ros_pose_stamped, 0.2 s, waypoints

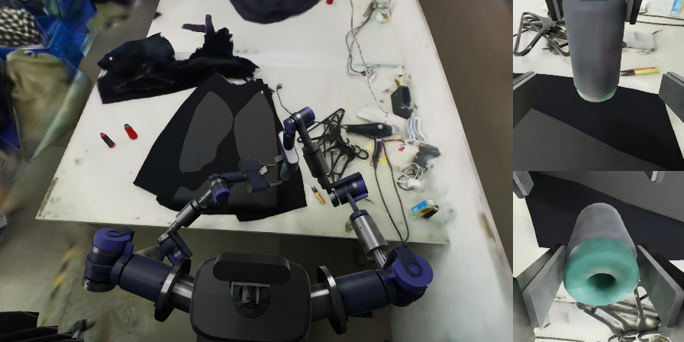R 529 -121 210, 3 -8 -100, 95 31 0, 47. L 502 -72 175, 37 -83 -43, -91 -41 0, 85. Camera -99 -10 1327, 47 2 -88, 7 -100 1
right_pose: {position: {x: 0.5293, y: -0.1210, z: 0.2104}, orientation: {x: 0.585, y: 0.810, z: -0.024, w: 0.035}}
right_gripper: {position: 0.0475}
left_pose: {position: {x: 0.5020, y: -0.0718, z: 0.1746}, orientation: {x: 0.709, y: -0.461, z: 0.448, w: 0.291}}
left_gripper: {position: 0.0855}

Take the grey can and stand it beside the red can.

right_pose: {position: {x: 0.5278, y: -0.1223, z: 0.2084}, orientation: {x: 0.585, y: 0.810, z: -0.028, w: 0.033}}
right_gripper: {position: 0.0048}
left_pose: {position: {x: 0.5065, y: -0.0780, z: 0.1715}, orientation: {x: 0.712, y: -0.455, z: 0.449, w: 0.290}}
left_gripper: {position: 0.0749}
